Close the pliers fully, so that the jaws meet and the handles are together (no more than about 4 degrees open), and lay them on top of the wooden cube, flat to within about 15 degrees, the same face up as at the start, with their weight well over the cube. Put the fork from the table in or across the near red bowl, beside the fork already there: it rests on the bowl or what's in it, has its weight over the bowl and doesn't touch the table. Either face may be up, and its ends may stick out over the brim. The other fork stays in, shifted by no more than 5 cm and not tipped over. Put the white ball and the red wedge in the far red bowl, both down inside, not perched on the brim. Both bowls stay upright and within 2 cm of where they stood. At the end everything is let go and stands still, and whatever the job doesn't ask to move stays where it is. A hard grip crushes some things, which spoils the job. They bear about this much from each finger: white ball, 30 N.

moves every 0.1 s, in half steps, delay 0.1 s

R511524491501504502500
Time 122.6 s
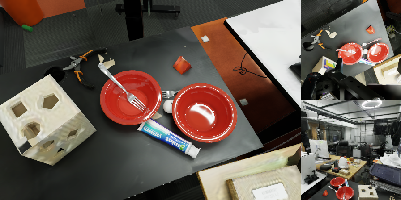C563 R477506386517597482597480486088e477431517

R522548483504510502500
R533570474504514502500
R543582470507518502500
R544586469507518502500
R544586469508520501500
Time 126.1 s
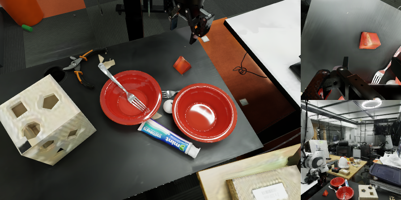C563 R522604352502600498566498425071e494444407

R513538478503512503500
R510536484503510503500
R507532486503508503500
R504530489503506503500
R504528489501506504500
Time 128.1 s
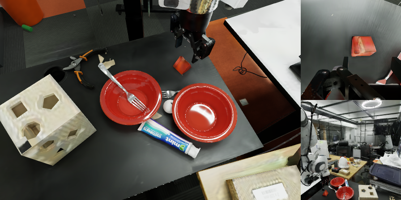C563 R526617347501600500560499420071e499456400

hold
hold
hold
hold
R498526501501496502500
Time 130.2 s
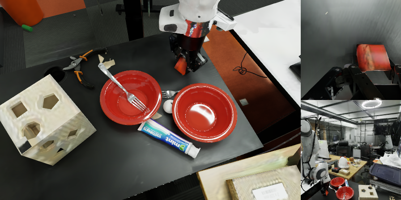C563 R526633347499600500562500422044e503469395

R497384508
R493402517
R491428524
R493456528506500500490
R493476528506500500490
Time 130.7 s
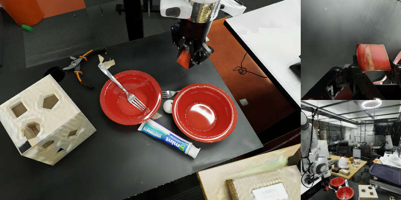C563 R526620345500600498563498422044e502460399

R496484525506502500490
R497486518
R499486508
R501490502
R500494497
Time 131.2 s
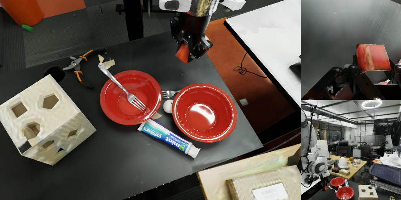C563 R525618348499600500562500422044e501457400

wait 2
R502504499
R502504499
R502504499
R502504499
R502504499
R502504499
R502504499
R502504499
R502504499
R502504499
R502504499
R502504499
R502502496
R502502496
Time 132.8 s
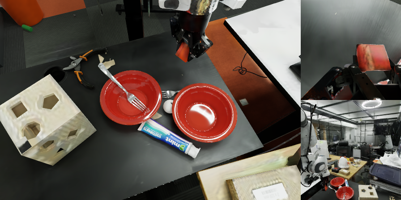C563 R525618348499600500562501422044e501456400

R502500496
R502500496
R506484473500508500490
R507468451500516500490
R510472427500530500490
R512480414501540502490
R513492409501544502490
R512506404501546502490
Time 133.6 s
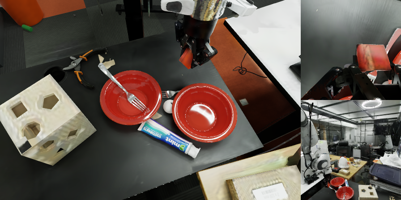C563 R527614338501600500552499414044e501457400

R509516401503546503490
R506522401503548503490
R505522397501548504490
R508522394501548504490
R509528396500548506490
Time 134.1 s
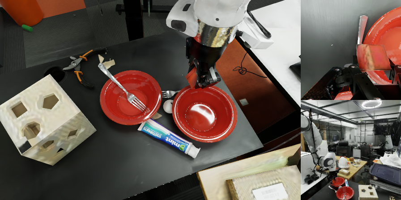C563 R530614321502600501526500404044e502465396

R509532396500550506490
R505552415500540506490
R503562434500528506490
R497568452500518506490
R494552466500512506490
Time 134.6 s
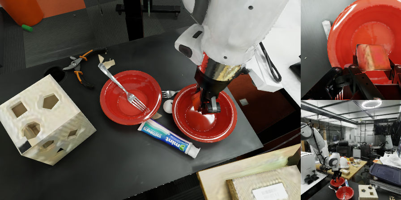C563 R532620307502600501504501400044e505478393

R492542475500508506490
R493534483500508506490
R491528487500506506490
R488526489501506504490
R488524492501506504490
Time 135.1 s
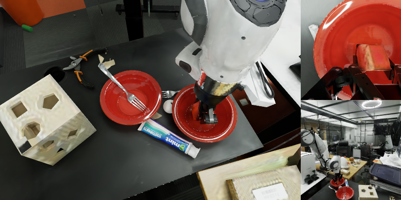C563 R533628305502600500502500400044e505488391

R488522492501506504490
R488522492500506506490
R485520492500506506490
R485516492500506506490
R485510492500506506490
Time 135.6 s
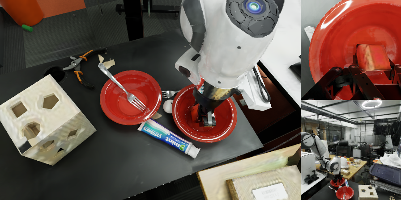C563 R533632305502600501502501400044e506492391

R486504493500506506490
R486502493500506506490
R486500493500506506514
R489500496500504503514
R493500498500502503514
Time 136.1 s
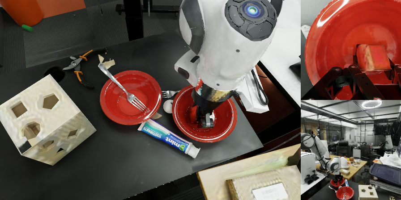C563 R532632304501600500500500400047e506493391

R497500500501500502508
hold
hold
hold
hold
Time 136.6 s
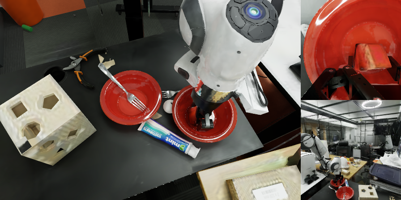C563 R532632304500600501500501400058e506492391

hold
R497452500499502498500
R497402500499506496500
R488356505499508493500
R478326517501510492500
R478362530503508492500
R453378549505514488500
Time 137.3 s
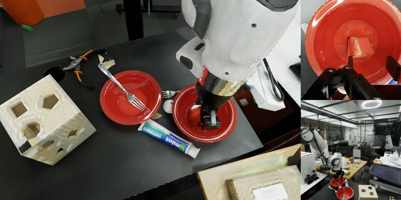C563 R531617299502600498496498400058e504482392

R431394561504520483500
R412418567503522479500
R408434565500520479500
R417472563499516477500
R428504561497514479500
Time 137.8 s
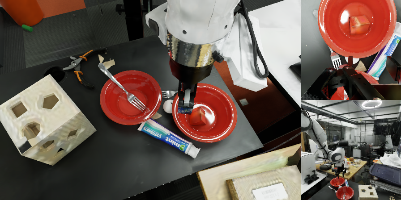C563 R517602303509600498482500402058e497465395

R454534551497508484500
R476546540496502490500
R495546528496498493500
R509532516495496494500
R511528509495496494500
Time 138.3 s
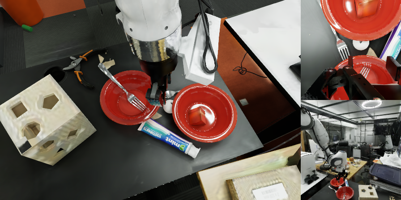C563 R508609310514599499476502403058e489463394

R508524503495496494500
R507522499495496494500
R507520496495496494500
R509520495495496494500
R508518493495498494500
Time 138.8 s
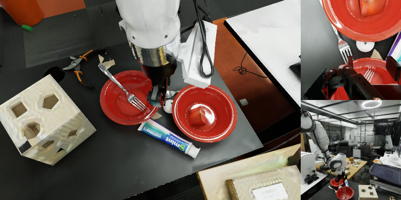C563 R508614311514599499476502403058e490466392

R508518493495498494500
R509518492495496494500
R509512492493496492500
R509506492493496492500
R508502493495498494500
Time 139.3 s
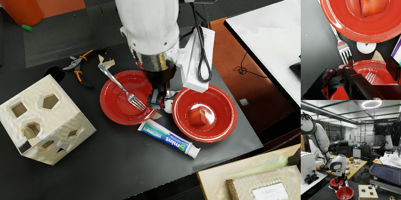C563 R508618311514599499476502403058e490469391

R508498493495498494500
R509496495495496494500
R507496496496496495500
hold
hold
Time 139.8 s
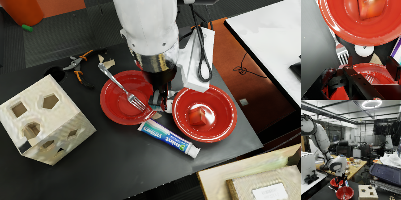C563 R509618310516599497477501403058e489470391

hold
R500500506
R500500506
R500500506
R498500504
hold
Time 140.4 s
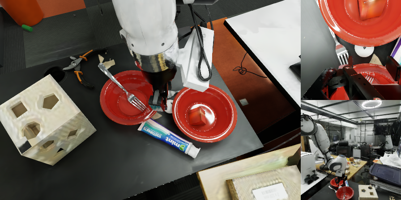C563 R509618310517599497478501403058e488470391

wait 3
R506516498
R512536495
R513552494
R516562491
R515564487
R515562481
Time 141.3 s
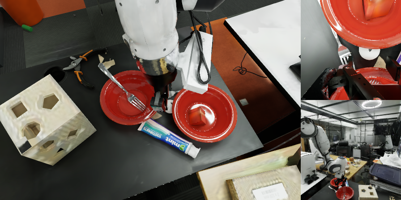C563 R510623312517599498478501402058e489473390

R514554480
R513546478
R511532479
R510520481
R508512485497502500479
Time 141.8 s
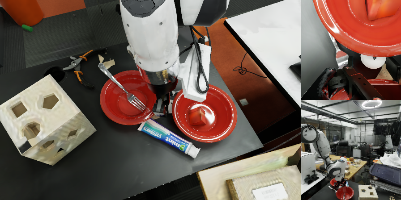C563 R511631312516599498478501402058e490480388

R506508489497502500479
R505506493499502498483
R502506496500502500492
R500504497
hold
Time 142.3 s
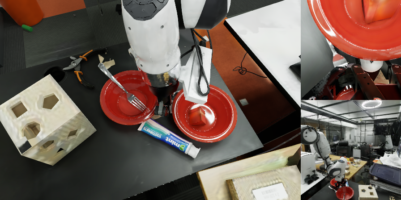C563 R512631310517599496477500403037e490482388

R501500510
R503496521
R506494537
R508490554
R509486567
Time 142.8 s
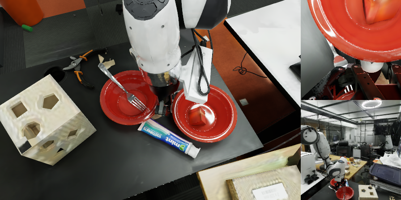C563 R513632311517598496477500403037e491481388

R507478574
R501456574
R497434572
R489404563
R483380553
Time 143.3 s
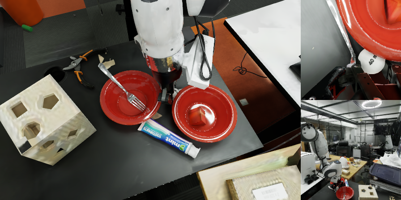C563 R514631320517598495476500403037e491476390

R485398543
R485424537
R486456536
R488478535
R490486531
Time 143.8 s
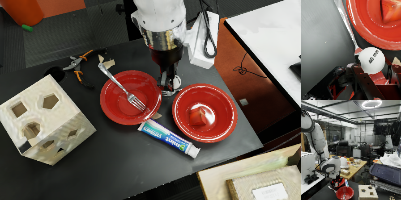C563 R514618322517598494476498403037e490464393

R490486525
R492484518
R494484511
R497488505
R497494503
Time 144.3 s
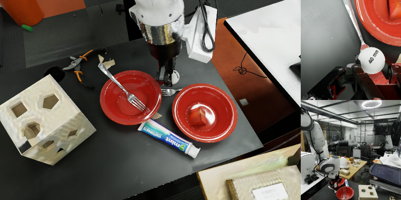C563 R513617326517599496477500403037e490462394

hold
R499504498
R500506497
R500506497
R502506496
R502506496
R502506496
R502506496
R502506496
R502506496
R502504496
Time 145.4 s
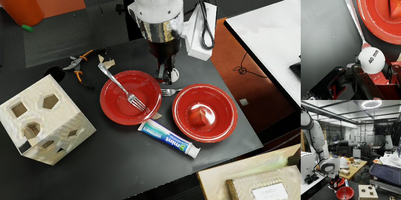C563 R512616326517599497477501403037e490461395

R500504494
R500502494
R502502496
hold
hold
